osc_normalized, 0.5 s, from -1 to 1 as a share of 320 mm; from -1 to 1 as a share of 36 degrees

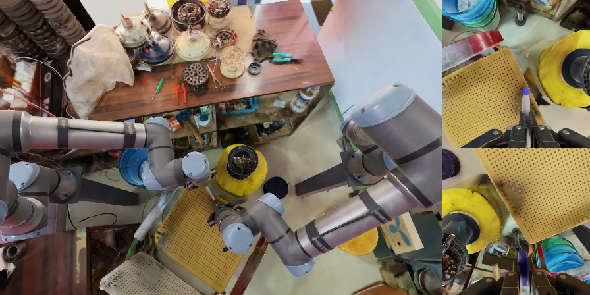R -140 -21 53, 30 16 -94, -49 87 -1, 12. L -30 41 63, 0 1 -100, 48 -88 -1, 7. Camera -178 -29 962, 31 -1 -95, -6 -100 0

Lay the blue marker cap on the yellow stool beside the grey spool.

[-0.010, -0.005, 0.000, 0.000, 0.000, 0.000, 0.99, 0.000, 0.000, 0.000, 0.000, 0.000, 0.000, 0.99]
